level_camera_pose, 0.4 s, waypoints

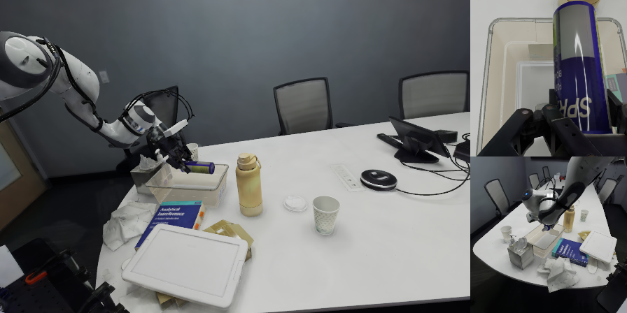R -243 468 842, 57 80 -18, -27 -2 -96, 50. Camera 628, -5 46 89, 99 11 0
R439617460557580482473498404050

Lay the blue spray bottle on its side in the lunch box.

R439634464560579485476500403011
